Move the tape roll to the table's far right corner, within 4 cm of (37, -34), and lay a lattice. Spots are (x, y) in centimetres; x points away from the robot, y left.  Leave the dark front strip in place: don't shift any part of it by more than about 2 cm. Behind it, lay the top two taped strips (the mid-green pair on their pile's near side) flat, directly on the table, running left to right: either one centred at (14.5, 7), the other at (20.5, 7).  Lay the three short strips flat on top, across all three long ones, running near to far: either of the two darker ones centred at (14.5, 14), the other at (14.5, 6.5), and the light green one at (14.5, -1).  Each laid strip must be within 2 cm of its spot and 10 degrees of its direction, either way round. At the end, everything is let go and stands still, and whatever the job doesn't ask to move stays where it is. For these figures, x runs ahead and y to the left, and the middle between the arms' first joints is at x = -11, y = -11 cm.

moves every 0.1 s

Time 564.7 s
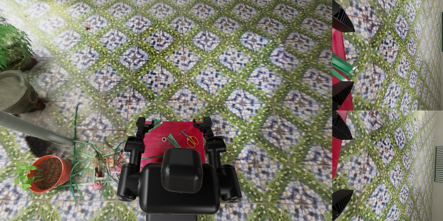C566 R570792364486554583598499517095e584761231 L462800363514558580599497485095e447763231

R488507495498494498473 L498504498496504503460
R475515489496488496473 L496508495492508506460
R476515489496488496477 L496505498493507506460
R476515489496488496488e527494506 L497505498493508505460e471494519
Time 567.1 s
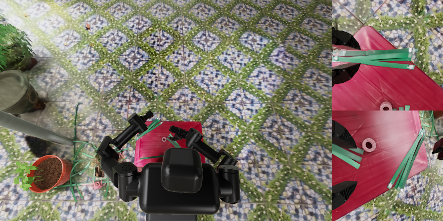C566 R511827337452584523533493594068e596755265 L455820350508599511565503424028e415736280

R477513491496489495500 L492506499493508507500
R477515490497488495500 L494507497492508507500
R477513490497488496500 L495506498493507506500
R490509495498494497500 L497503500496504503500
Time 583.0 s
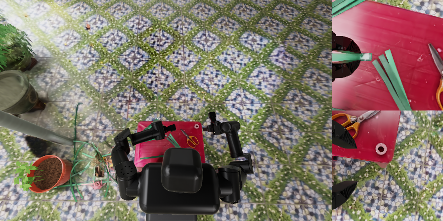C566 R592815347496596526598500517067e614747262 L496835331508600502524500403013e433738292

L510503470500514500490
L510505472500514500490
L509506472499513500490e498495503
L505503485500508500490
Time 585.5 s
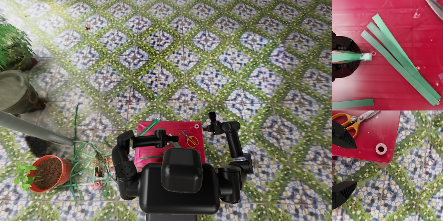C566 R592815347496596526598500517067e614747262 L500846318509600500500500400013e434739291

L500498500500500500515
L489482501500495500513
L477467502500491501506
L468474506501489501500
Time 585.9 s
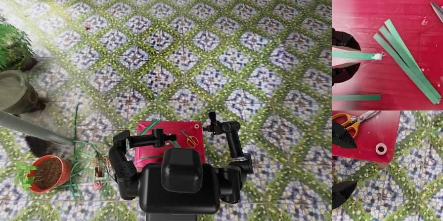C566 R592815347496596526598500517067e614747262 L494838318508600500508499400026e428737290

L468488506500489500500
L463497504499489501500
L463499504500489501500
L463499504500489501500
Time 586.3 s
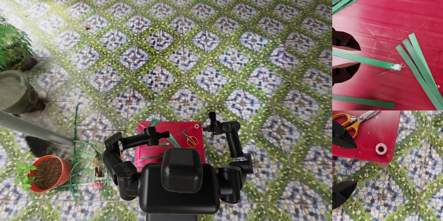C566 R592815347496596526598500517067e614747262 L480837320506600501523499403026e419735285

L463499503499489501500
L463499504500489501500
L462499504500489501500
L463499503499489501500
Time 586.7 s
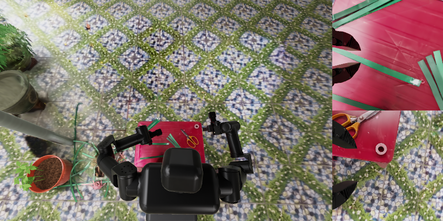C566 R592815347496596526598500517067e614747262 L465837321505600500538498407026e411733279

L463499505500489502500
L462500505500488502500
L461500503500488501500
L460501504500489501500
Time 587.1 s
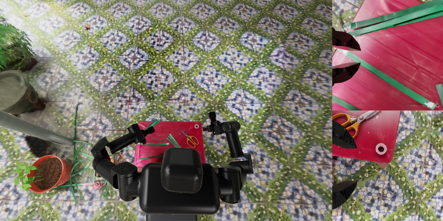C566 R592815347496596526598500517067e614747262 L450837322503600501552499414026e406731274

L461502504499489501500
L465503504499490501500
L476502503500493501500
L482505502500494501500
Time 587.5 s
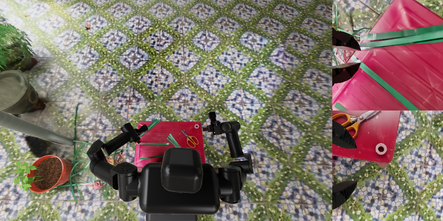C566 R592815347496596526598500517067e614747262 L439838324502600500561499421026e403729271

L484507502500494501500
L483508502500495501500
L487506501500496500500
L489505501500496501500
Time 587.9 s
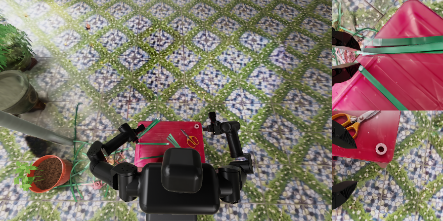C566 R592815347496596526598500517067e614747262 L434841324501600500566499425026e403730270

L490503501500497501500
L492503501500497500500
L493503501
L492503501500498500500
